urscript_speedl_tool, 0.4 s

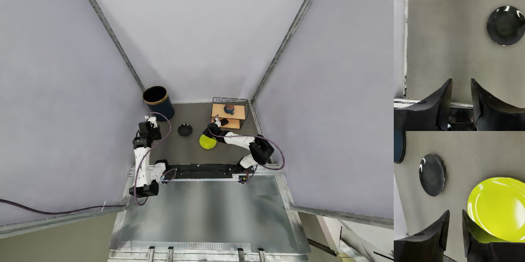R 33 845 459, -37 64 67, 77 62 -17, 22. L -322 716 380, -6 71 70, 100 1 9, 32. Camera 962, -4 87 49, 100 4 0

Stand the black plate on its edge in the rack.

speedl(in_tool([-0.097, -0.030, 0.094, 0.02, -0.03, 0.45]), a=5) # right
rq_move(192) # right
speedl(in_tool([0.000, 0.000, 0.000, 0.00, 0.00, 0.00]), a=5) # left
rq_move(164) # left
